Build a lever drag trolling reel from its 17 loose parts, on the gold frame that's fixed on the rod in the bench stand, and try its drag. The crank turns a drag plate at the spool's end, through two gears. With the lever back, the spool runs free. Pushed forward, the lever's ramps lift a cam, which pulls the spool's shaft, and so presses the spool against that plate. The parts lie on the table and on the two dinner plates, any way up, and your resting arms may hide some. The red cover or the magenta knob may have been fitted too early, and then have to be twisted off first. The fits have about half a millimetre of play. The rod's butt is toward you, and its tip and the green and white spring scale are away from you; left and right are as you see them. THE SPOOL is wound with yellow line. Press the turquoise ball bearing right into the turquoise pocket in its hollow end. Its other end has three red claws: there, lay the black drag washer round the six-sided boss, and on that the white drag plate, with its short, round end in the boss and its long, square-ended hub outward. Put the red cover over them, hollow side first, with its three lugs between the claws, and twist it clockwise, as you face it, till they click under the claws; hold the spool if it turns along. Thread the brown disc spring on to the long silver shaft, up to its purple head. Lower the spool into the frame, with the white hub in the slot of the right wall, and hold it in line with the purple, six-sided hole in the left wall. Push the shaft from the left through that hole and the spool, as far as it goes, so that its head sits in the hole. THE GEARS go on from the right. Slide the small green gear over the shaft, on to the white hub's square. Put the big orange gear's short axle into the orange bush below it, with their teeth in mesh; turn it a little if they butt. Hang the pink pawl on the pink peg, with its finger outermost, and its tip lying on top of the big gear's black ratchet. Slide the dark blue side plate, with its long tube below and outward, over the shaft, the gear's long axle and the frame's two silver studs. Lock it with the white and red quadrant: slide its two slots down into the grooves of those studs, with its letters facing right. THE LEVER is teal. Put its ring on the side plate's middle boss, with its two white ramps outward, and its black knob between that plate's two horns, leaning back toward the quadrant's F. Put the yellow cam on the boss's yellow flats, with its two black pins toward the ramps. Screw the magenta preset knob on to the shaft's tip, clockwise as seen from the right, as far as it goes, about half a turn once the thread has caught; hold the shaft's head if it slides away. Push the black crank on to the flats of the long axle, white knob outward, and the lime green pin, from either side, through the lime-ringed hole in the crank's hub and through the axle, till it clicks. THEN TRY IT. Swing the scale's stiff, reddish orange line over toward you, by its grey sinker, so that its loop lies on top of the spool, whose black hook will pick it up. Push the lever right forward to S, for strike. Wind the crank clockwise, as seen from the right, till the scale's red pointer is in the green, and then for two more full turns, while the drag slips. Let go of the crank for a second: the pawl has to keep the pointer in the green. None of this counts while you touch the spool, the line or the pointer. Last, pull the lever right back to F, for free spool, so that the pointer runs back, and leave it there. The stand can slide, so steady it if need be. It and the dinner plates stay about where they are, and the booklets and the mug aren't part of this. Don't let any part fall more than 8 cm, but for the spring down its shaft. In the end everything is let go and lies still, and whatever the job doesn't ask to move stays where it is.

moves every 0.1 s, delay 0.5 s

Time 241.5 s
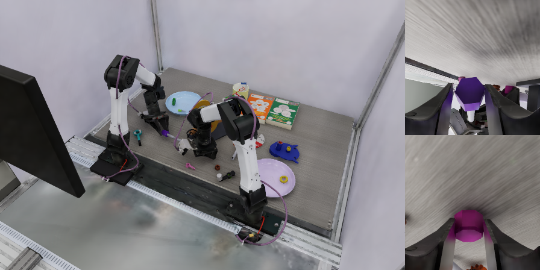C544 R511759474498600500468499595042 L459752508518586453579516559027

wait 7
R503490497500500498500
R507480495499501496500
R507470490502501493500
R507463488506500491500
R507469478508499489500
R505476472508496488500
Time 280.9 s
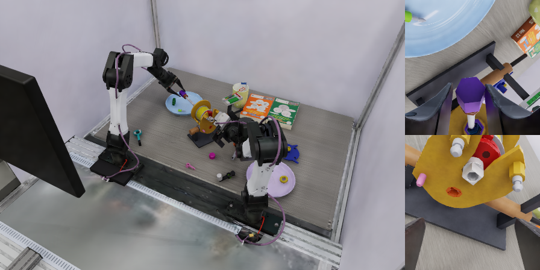C544 R516724494440513579562447557086 L481725559556581518571442539027

L502493495
L502494495
L503494495
L502495496
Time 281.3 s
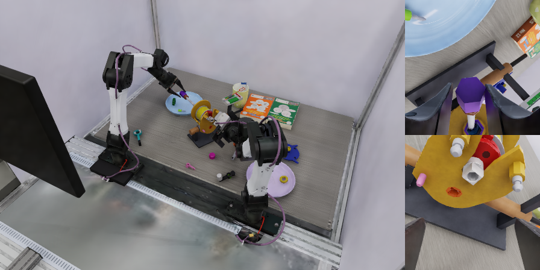C544 R516724494440513579562447557086 L482726558556581518571442540027

L502495496
L502495495
L502495496
L501495498
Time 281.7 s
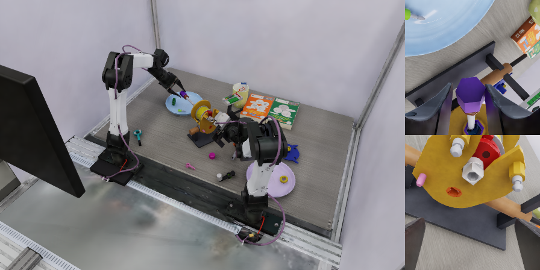C544 R516724494440513579562447557086 L482725558556581519571442540027

L498495502
L497496503
L498496502
L499497501
L499497501
L500498501
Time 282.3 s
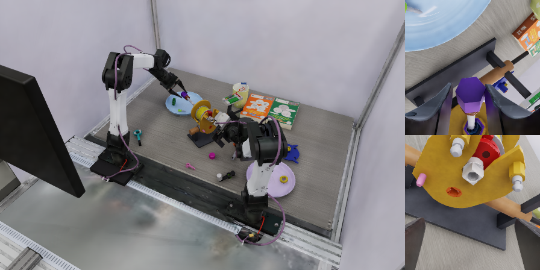C544 R516724494440513579562447557086 L483725556556581518572442539027

hold
hold
hold
hold
hold
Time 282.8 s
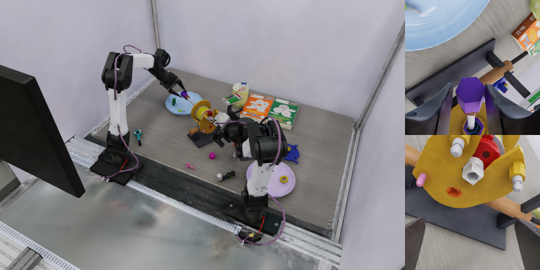C544 R516724494440513579562447557086 L483724556556581519571442539027

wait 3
L501499499
L502499497
L503499496
L505499494
L505500493
L506501491
L506503490
L506505489
L507505489
L508505490
L507505492
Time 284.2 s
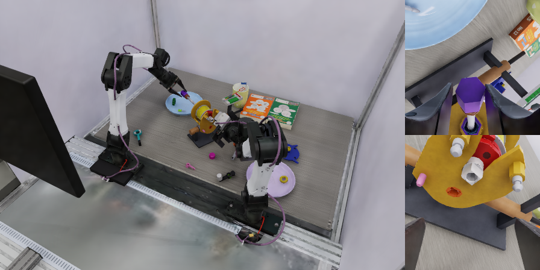C544 R516724494440513579562447557086 L483723556556580520570441540027

L507506492
L508506491
L508506490
L508504489
